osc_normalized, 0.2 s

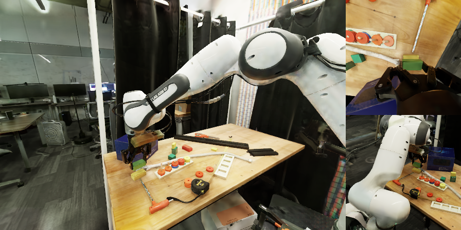R 677 195 61, 0 0 -100, 2 100 0, 64. Camera 138 479 448, 70 -67 -24, -69 -72 -2

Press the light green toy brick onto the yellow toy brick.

[-0.001, 0.003, -0.005, 0.000, 0.000, 0.000, 0.42]
